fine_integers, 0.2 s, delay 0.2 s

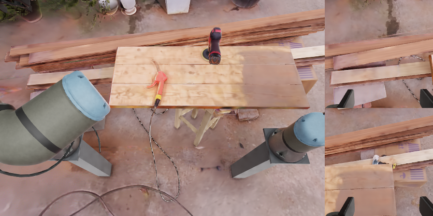R 367 -572 1123, 49 -2 -87, -3 -100 1, 88. L 373 567 1109, 46 0 -89, 2 -100 2, 88. Camera -267 23 1595, 45 3 -89, 2 -100 -2
36745,-57229,112309,30257,-460,7905,8753,37330,56706,110872,30435,386,7346,8760

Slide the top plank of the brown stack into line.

40438,-57626,110771,30346,-1977,7478,8753,38545,58225,109409,30482,2287,6915,8760
